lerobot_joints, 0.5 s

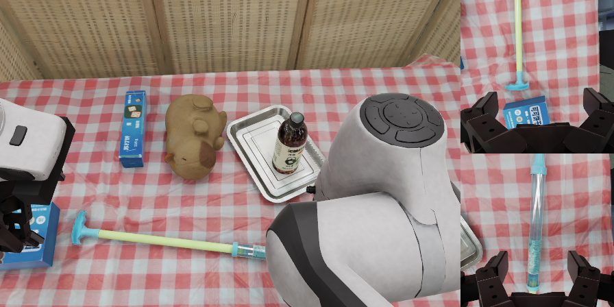R joints 6 -25 10 -159 5 136 58, 356 -154 199, 3 -2 -100, -100 1 -3, 60. L joints -1 -41 1 -154 0 113 46, 333 250 312, 2 0 -100, -100 2 -2, 85. Camera 152 -11 775, 52 2 -85, 5 -100 0
{"right_j1.pos": 5.6, "right_j2.pos": -24.8, "right_j3.pos": 10.5, "right_j4.pos": -159.3, "right_j5.pos": 4.6, "right_j6.pos": 136.0, "right_j7.pos": 57.8, "right_grip.pos": 70, "left_j1.pos": -0.7, "left_j2.pos": -41.4, "left_j3.pos": 0.9, "left_j4.pos": -153.5, "left_j5.pos": 0.5, "left_j6.pos": 113.4, "left_j7.pos": 46.0, "left_grip.pos": 100}

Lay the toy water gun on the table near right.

{"right_j1.pos": 6.3, "right_j2.pos": -2.2, "right_j3.pos": 17.7, "right_j4.pos": -155.0, "right_j5.pos": 1.2, "right_j6.pos": 152.9, "right_j7.pos": 71.3, "right_grip.pos": 71, "left_j1.pos": -0.7, "left_j2.pos": -41.4, "left_j3.pos": 0.9, "left_j4.pos": -153.5, "left_j5.pos": 0.5, "left_j6.pos": 113.4, "left_j7.pos": 46.0, "left_grip.pos": 100}
